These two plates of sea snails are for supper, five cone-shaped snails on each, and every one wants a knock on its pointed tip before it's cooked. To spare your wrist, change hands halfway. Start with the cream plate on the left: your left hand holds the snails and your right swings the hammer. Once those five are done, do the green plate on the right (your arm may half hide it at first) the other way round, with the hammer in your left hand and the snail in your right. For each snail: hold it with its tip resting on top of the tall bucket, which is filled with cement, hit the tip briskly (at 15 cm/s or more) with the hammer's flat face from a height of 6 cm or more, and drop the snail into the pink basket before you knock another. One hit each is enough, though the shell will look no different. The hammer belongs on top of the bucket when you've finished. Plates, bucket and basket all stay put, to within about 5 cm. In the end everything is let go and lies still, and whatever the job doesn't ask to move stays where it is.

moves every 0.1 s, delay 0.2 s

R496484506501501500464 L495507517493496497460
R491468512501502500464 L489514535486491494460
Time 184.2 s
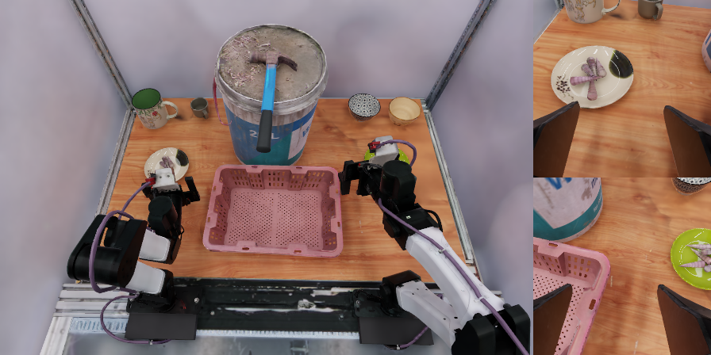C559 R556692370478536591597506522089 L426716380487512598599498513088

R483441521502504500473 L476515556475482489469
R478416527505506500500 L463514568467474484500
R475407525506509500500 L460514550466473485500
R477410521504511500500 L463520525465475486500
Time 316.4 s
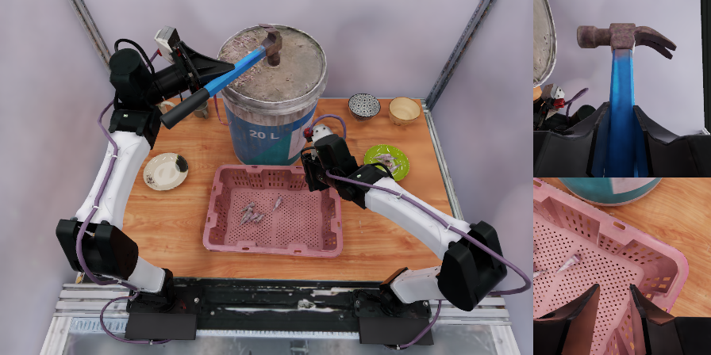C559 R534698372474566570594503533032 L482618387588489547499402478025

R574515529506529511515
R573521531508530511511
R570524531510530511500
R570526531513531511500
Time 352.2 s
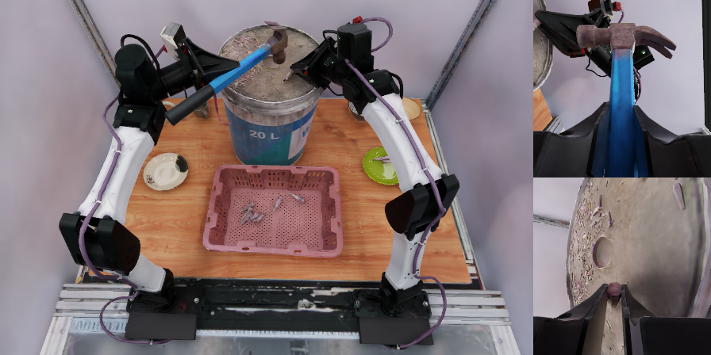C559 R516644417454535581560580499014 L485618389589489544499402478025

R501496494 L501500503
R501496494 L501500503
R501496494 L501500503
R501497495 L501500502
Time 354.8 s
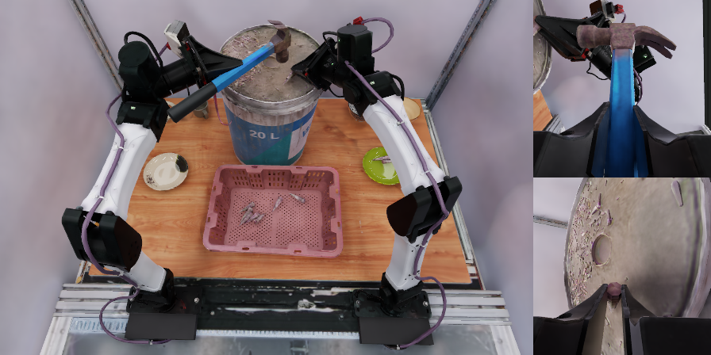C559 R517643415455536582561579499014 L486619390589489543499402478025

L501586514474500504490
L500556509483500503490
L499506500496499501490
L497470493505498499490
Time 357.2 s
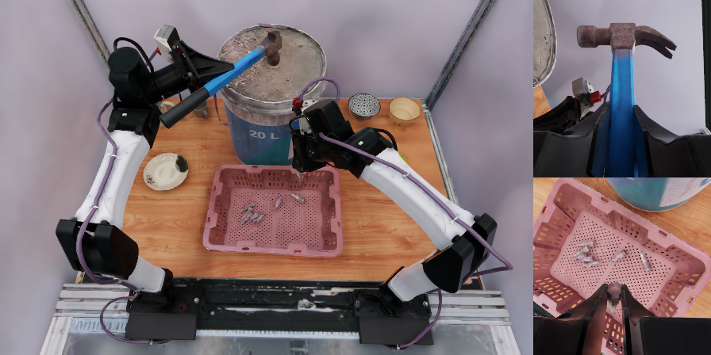C559 R514681364459575552586514548014 L481618387588489546500402478025

R496538520515500499490 L500502502
R494523524515502504490 L500502502
R491500527516503507490 L500502502
R490486527515503508490 L500502502
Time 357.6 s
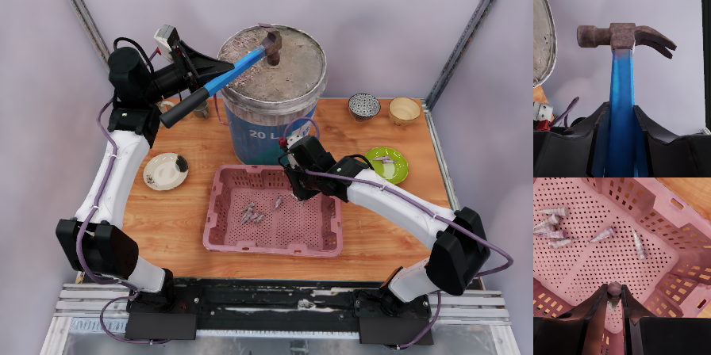C559 R516704359466580548584503554014 L481618387588489547500402478025

R490479526514503507519 L500502502
R492480523513503506519 L500502502
R495482520511504505517 L500502502
R495483519511504505500 L501502502
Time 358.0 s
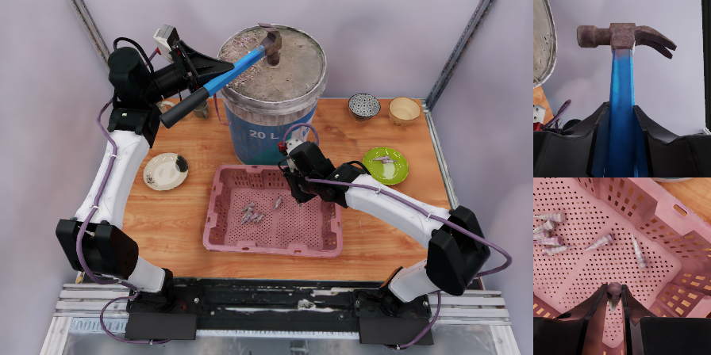C559 R515704361463578552584503554030 L481618387588489547500402478025

R496484517509503504500 L501502501
R496488513507502504500 L501502501
R498493509504502502500 L501502501
R515496513500511502500 L501502501
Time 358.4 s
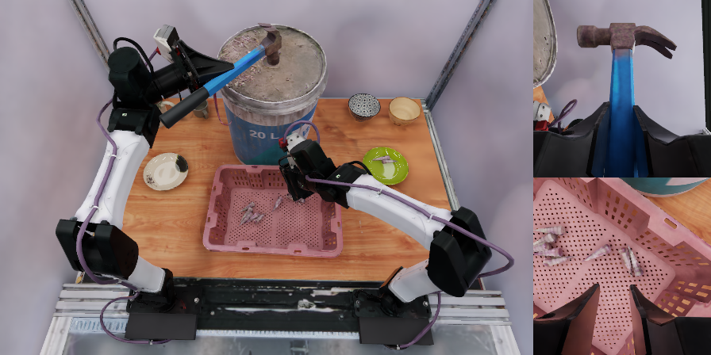C559 R514701364463573558585502553032 L481618387588489547500402478025

R533497517497520501500 L501502501
R560498523493535502500 L501502501
R581497526490547502500 L501502501
R590499525489556503500 L501502501
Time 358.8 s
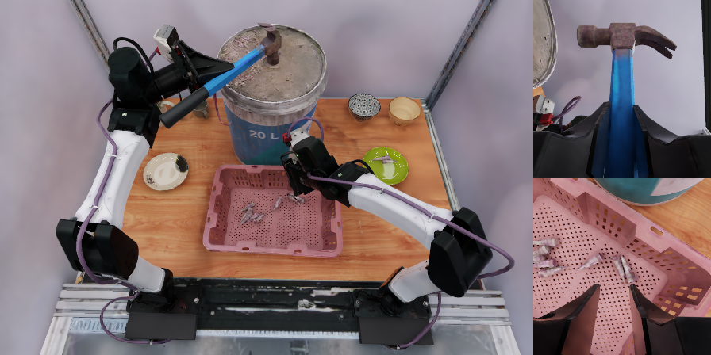C559 R520700369470571563591502542032 L481618387588489547500402478025

R590499523489560504500 L501502501
R584504522491562504514 L501502501
R580512523491563503514
R576524527493564502511
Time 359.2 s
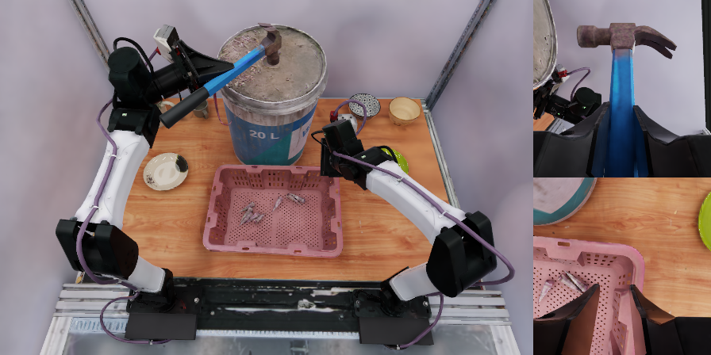C559 R547697380503574567599507488035 L481618388588489547500402478025

R574530529495564501500
R574536533500565498500
R575538537504565496500
R575541535508562492500
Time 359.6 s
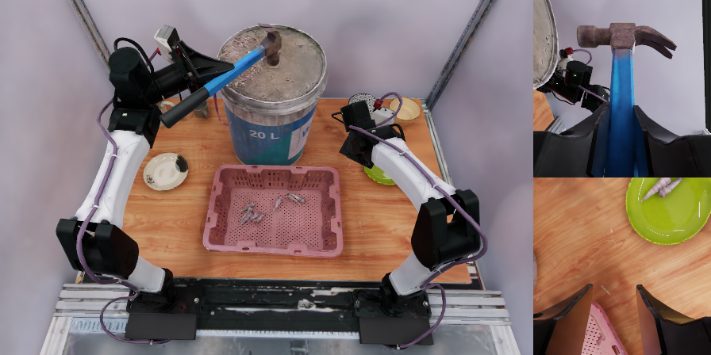C559 R568703392538576552575508434045 L481619388588490547500402479025

R575543530510558490500
R565535517509547489500
R553526509508538489500
R535513500504524492500
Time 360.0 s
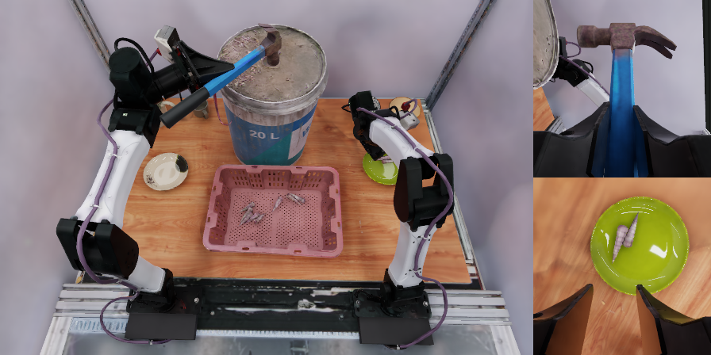C559 R588717406565570530531512406045 L481619388588489547500402478025

R521505495501515494500
R512503491498509495500
R509504490496506496500
R508506490495505496500
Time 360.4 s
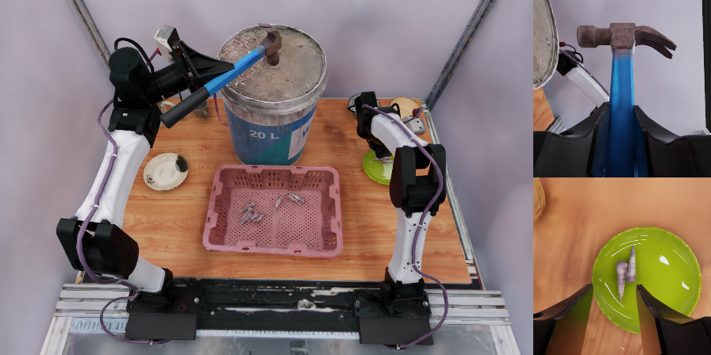C559 R595718409572565524514519403045 L481619388588489547500402478025

R507507489494504497500
R506507490494503497500
R505506490495502498500
R504503493496501499500
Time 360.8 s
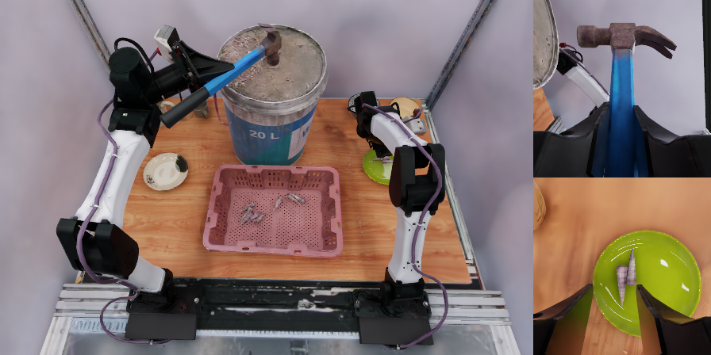C559 R596719408574564521512518402045 L481619388588489547500402478025

R503501496
R502500498
hold
hold
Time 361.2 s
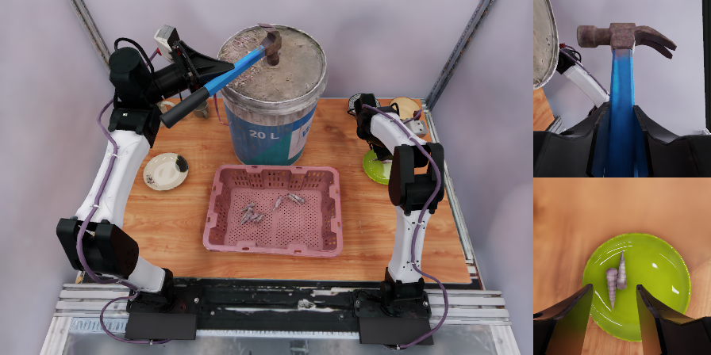C559 R597720406575563517511514402045 L481619388588489547500402478025

R498500502
R498500502
R499500502
hold
hold
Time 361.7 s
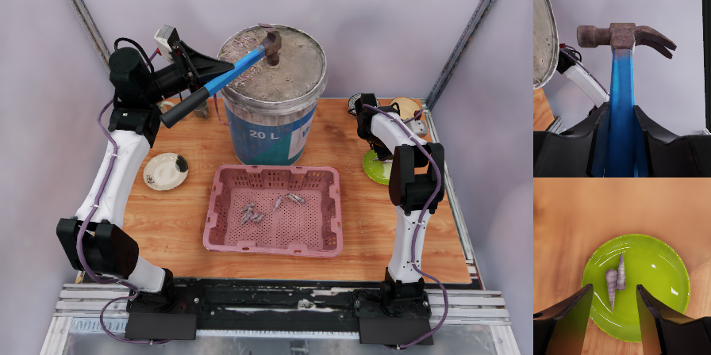C559 R597720406575563517510515402045 L481619388588489547500402478025

hold
R489514496497497500481
R480527493493495499481
R480538491490495499485
R482546491488495499500
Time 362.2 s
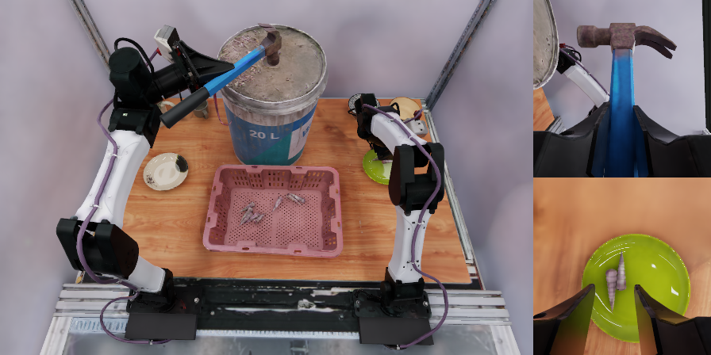C559 R597721406575563517511514402028 L481619388588489547500402478025

R489539492490497499500
R495528494493499499500
R496517496496499500500
R496512498
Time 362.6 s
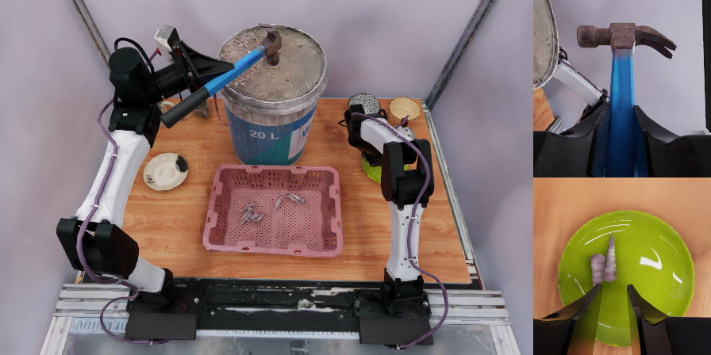C559 R593733404576564513514502401027 L481619388588489547500402478025

R496507499
R496505499
R496504498
R496505497
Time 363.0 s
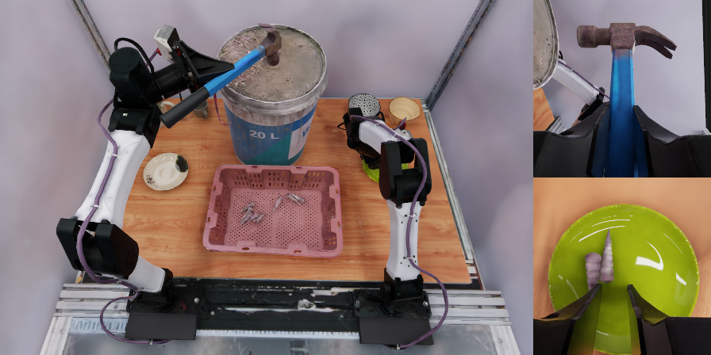C559 R593735404576564512514502401027 L481619388588489547500402478025

R496504497
R496505497
R496504497
R497503497
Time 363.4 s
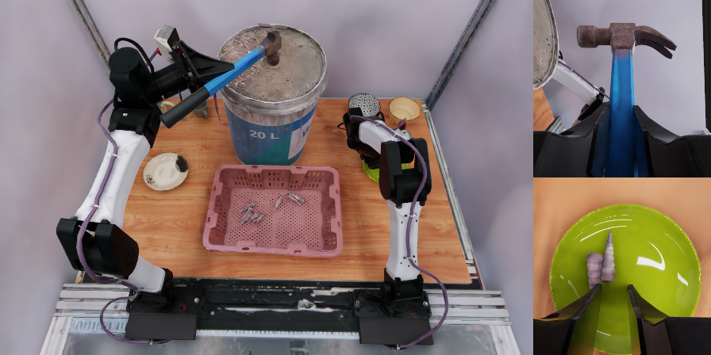C559 R593735404576564512514502401027 L481619388588489547500402478025

R498502499
hold
hold
hold
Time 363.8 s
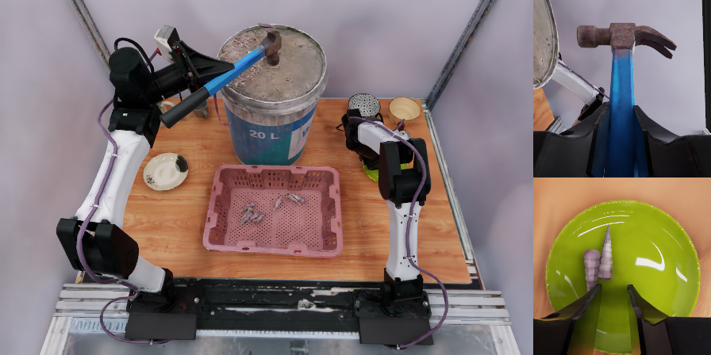C559 R592736404576564513515502401027 L481619388588489547500402478025

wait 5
R499501505
R499502510501501501500
R507501510502502501500
R514502510502504501500
R516502502501505501500
R516502498500505501500
R516502497500505500500
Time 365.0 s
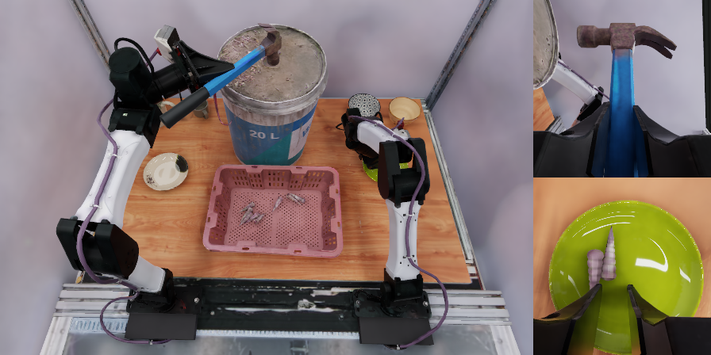C559 R593736405576564512515502401027 L481619388588489547500402478025

R516502498500504500500
R514504498500504500500
R513505498499504500500
R512505498499503500500
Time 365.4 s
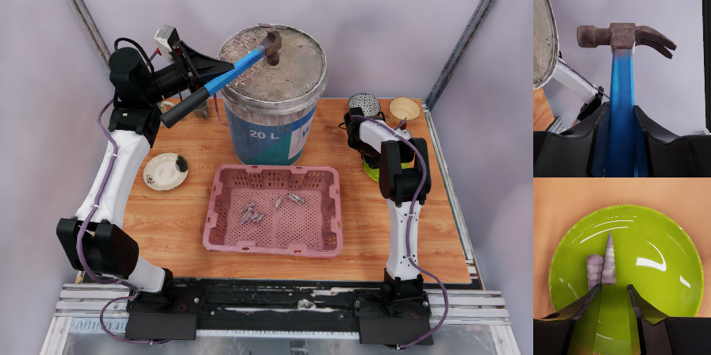C559 R594735405576564511513502401027 L481619388588489547500402478025

R511505498499503500500
R511505498499503500500
R511505498499503500500
R510505498499503500500
R509505499
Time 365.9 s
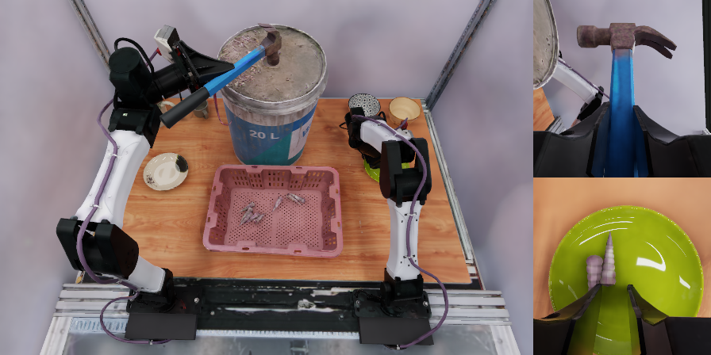C559 R595735405576564511513502401027 L481619388588489547500402478025

R507505499
R506505499
R506505499
R506505499
R504505499
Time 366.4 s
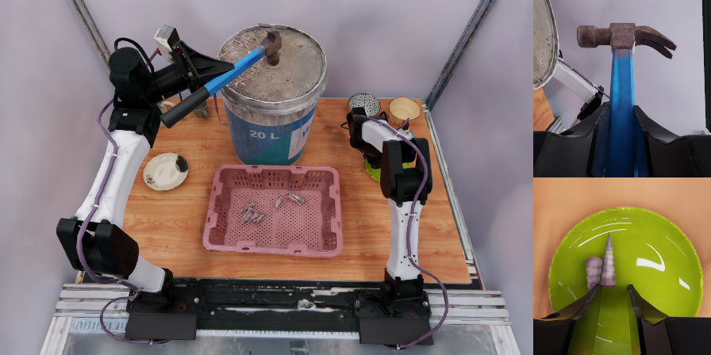C559 R596735405577564510512502401027 L481619388588489547500402478025

R502505498
R499505498
R499505498
R499505498
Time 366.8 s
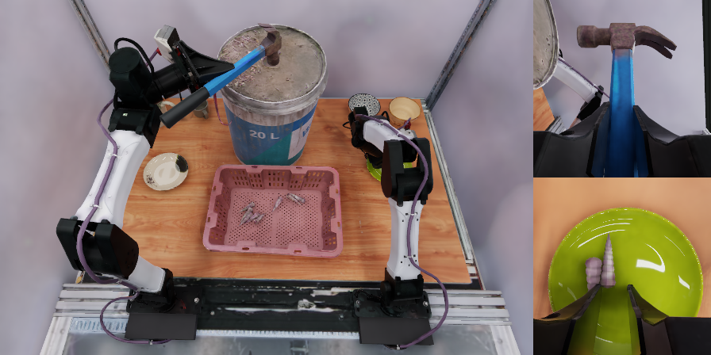C559 R597736405577563510511502401027 L481619388588489547500402478025

R499505498
R499505498
R499505498
R499505498
R499505498
R499505498
R499501499500498502512
R499497500501496502512
R499495499501497502509
R499493495
R503494496500500502500
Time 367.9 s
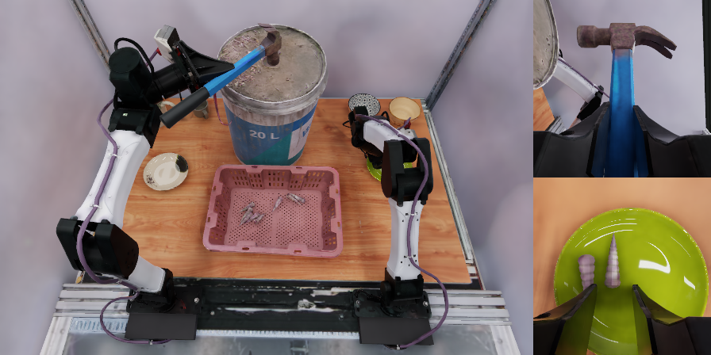C559 R597735406577563512512504401037 L481619388588489547500402478025

R507495496
R510495495500502502500
R512496494
R508497493499502502493
